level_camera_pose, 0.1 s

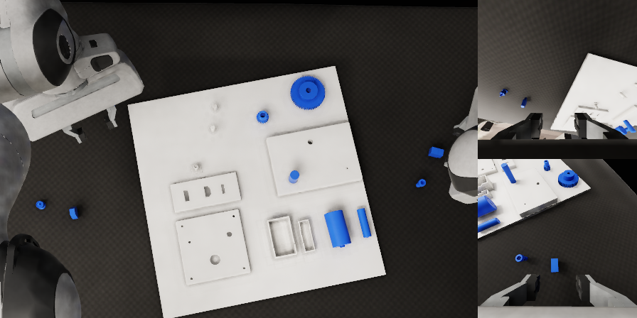R 366 1058 254, -31 95 9, 31 2 95, 44. L -233 1014 274, 25 82 -52, 90 0 43, 39. Camera 1121, 0 98 21, 100 0 0
R592764313469595509531502595044 L442754319525582448590500543039

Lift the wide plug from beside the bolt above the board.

R589768312467594509526500597044 L441754319524582448591500542041
